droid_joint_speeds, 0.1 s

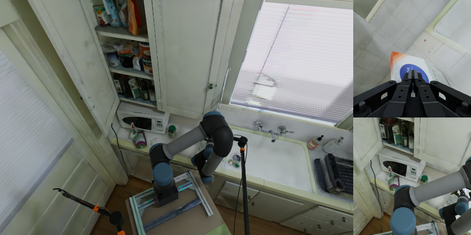R joints -280 -32 132 -232 -44 10, 228 -527 200, 64 -58 -51, -73 -23 -64, 1. Camera -411 96 1433, 60 -27 -75, -41 -91 0

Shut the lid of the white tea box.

[0.13, -0.03, 0.03, 0.00, -0.14, -0.04, 1.00]
